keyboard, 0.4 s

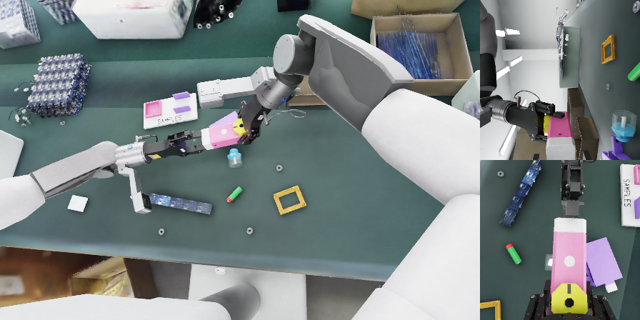R -111 602 294, -53 84 -8, -15 0 99, 42. L -214 608 278, 99 0 14, 0 100 0, 59. Camera 737, -17 92 34, 98 18 0

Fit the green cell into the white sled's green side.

R> x13 L> d10 r1 w2
